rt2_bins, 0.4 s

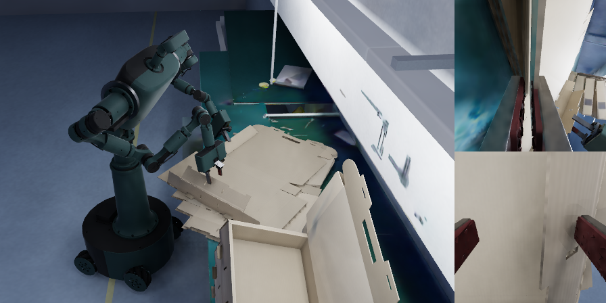R 353 -92 124, 16 -5 -99, -31 -95 0, 65. L 273 304 53, 66 -57 -49, 49 -16 86, 4. Camera 910 -1477 1277, -28 78 -56, 94 34 0

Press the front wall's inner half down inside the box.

0 139 131 118 129 133 129 60 128 128 128 128 128 128 255
